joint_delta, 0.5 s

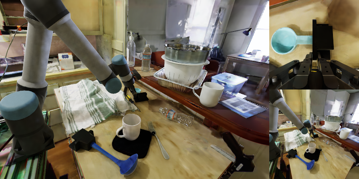R joints -192 -70 125 -170 -85 5, 583 41 45, 43 1 -90, -24 -96 -12, 10. Camera 103 -602 495, 53 71 -46, 82 -58 5

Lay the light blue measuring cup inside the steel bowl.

R497449514535499495490
